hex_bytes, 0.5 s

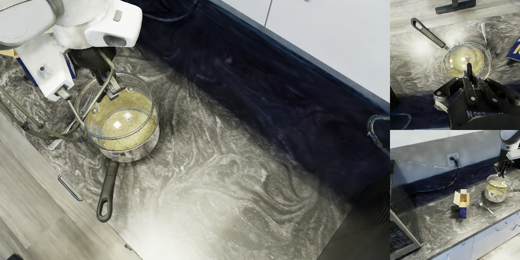R -166 519 356, -1 100 0, -61 0 79, 14. Camera 722, 1 89 46, 100 -1 0

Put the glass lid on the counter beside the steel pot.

7CF4DE8047F97FC800FFF
